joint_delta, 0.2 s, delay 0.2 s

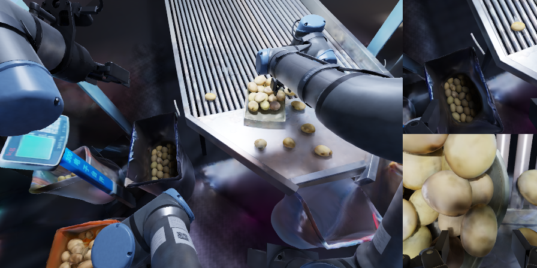R joints -76 -124 -84 -63 90 -11, 693 -222 84, 0 0 -100, 40 -92 0, 65. L joints -45 -53 -111 -85 70 41, 370 306 418, 46 -2 -89, -1 -100 2, 87. Camera 67 -1 755, 47 14 -87, 16 -98 -7

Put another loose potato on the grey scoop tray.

R500520516470499528499 L500500500500500500501
